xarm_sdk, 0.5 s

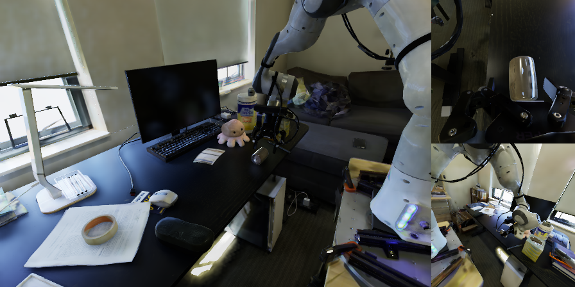R 453 -210 45, 1 64 -77, 100 -5 -3, 87. Camera 154 598 499, 51 -74 -44, -84 -54 -5
arm.set_servo_cartesian([453.0, -209.7, 45.1, -177.9, -39.6, 85.9])
arm.set_gripper_position(839)

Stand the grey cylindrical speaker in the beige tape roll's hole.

arm.set_servo_cartesian([463.4, -218.2, 21.2, -179.5, -38.8, 85.9])
arm.set_gripper_position(835)
